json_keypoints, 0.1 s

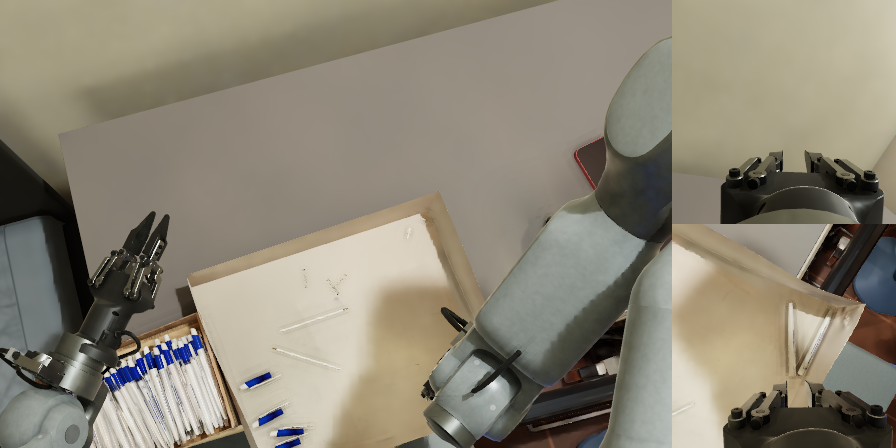R 160 -185 90, 0 -1 -100, -87 -49 0, 22. L 496 103 216, 76 -65 -5, -55 -67 49, 26. Camera 152 -24 1248, 25 -8 -96, -32 -95 0
{"right": {"points": [159.7, -184.2, 210.2, 177.8, -174.8, 90.1, 141.5, -195.4, 90.3]}, "left": {"points": [405.7, 181.4, 221.5, 483.8, 87.6, 227.1, 509.0, 118.4, 204.5]}}

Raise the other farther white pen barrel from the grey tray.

{"right": {"points": [159.6, -184.1, 210.2, 177.8, -174.5, 90.1, 141.1, -195.5, 90.3]}, "left": {"points": [407.8, 180.2, 222.7, 485.5, 86.1, 229.0, 511.2, 117.2, 206.0]}}
